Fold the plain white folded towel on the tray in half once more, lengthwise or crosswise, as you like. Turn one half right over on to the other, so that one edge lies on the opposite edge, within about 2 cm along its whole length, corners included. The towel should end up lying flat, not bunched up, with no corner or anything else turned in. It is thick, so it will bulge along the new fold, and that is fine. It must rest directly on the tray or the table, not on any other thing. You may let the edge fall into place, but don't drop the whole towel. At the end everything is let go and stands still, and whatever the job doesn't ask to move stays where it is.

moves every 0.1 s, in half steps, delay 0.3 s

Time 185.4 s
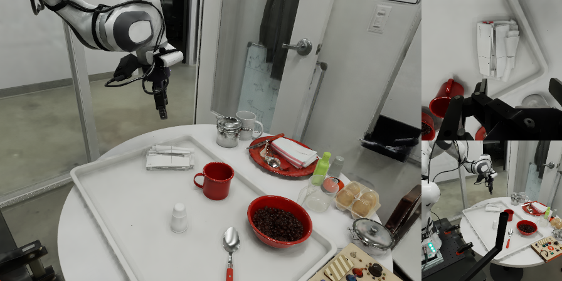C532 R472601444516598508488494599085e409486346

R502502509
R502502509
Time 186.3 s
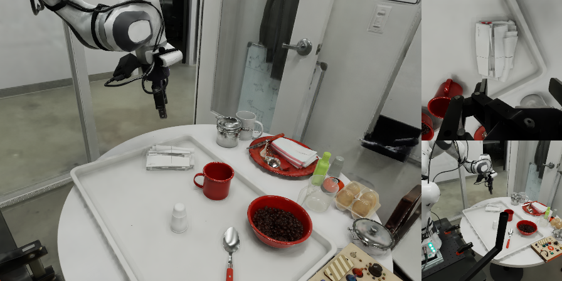C532 R472601445516598509487493599085e409487346

hold
hold
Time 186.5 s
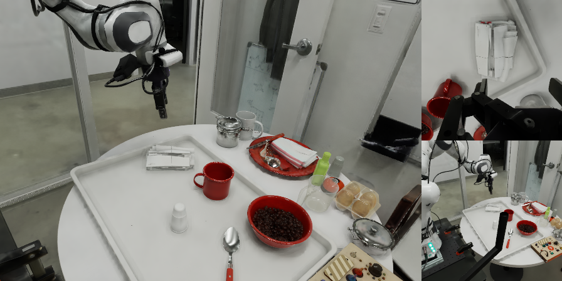C532 R472601446516598509487493599085e409487346

hold
hold
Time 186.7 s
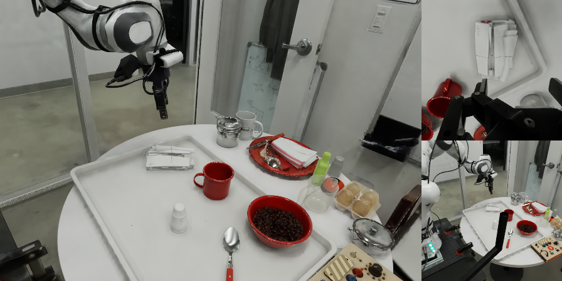C532 R472602446516598509487493599085e409487346

hold
hold
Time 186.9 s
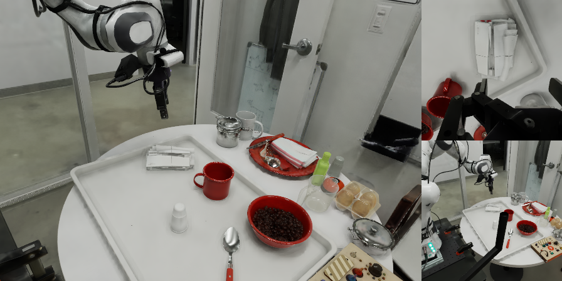C532 R472601446516598509487493599085e409487346

hold
hold
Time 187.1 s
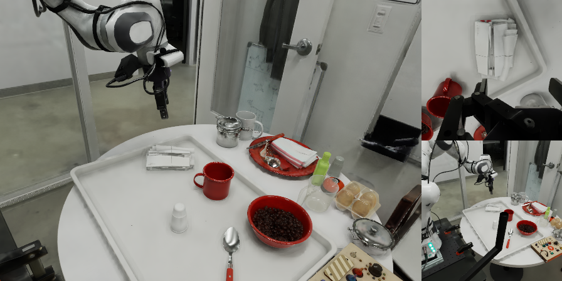C532 R472601446516598509487493599085e409487346

hold
hold
